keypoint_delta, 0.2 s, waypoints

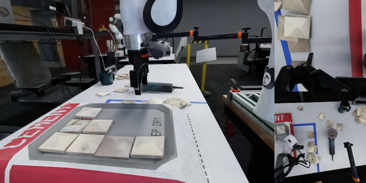R 8 191 603, 5 99 16, -33 17 -93, 89. Camera 310, -2 31 95, 100 6 0

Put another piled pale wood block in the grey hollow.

R548511553505495511489503509
